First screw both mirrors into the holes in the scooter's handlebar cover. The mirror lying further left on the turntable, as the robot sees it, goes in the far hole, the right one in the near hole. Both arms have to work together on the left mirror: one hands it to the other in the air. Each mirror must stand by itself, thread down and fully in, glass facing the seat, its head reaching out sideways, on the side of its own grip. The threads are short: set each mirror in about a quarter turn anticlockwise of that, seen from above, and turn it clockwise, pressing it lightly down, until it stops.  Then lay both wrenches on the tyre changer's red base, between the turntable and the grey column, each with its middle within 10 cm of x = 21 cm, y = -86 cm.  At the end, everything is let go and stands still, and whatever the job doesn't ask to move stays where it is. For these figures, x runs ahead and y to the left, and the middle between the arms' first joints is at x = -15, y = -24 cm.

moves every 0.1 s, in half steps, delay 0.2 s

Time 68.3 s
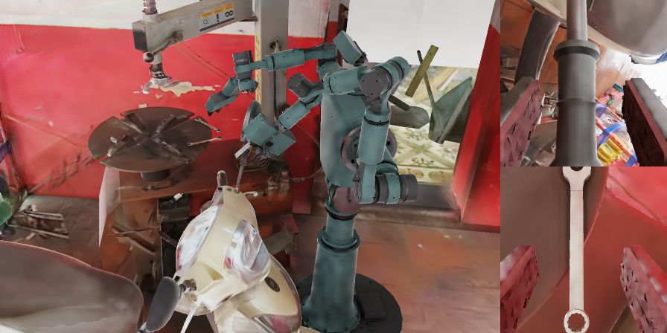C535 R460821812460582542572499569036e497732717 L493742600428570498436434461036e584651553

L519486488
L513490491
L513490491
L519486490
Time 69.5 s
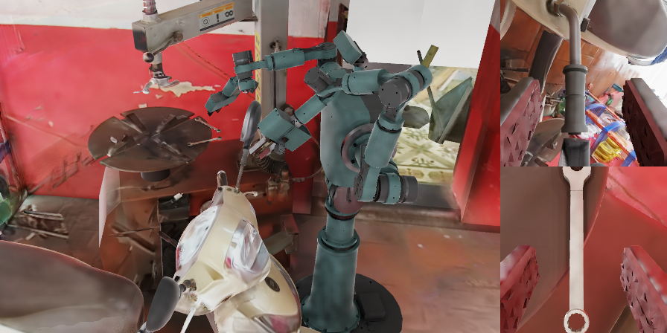C535 R460821812460582542572499569036e497732717 L504734593428570498436434461036e593651541

L504494496
L502498500
hold
hold
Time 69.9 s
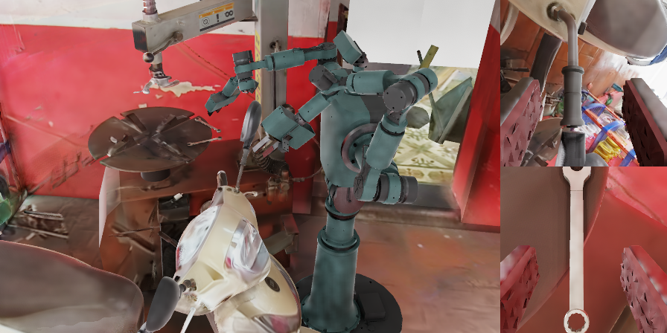C535 R460821812460582542572499569036e497732717 L506732592428570498436434461036e595651538

hold
R493510505500500500490
R487520509500498500490
R487522511500498498495
R493516507
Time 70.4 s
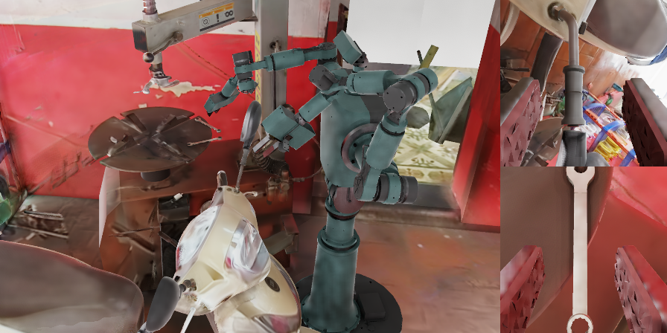C535 R458823813460581542571500570029e497733717 L506732592428570498436434461036e595651538

R493516507
R487520509
R487522511
R491516507
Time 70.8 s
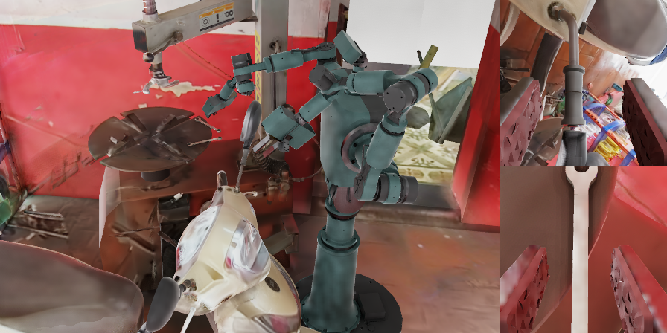C535 R456827815460582542571499570027e496736720 L506732592428570498436434461036e595651538

R491516507
R489520511
R489522511
R491516507
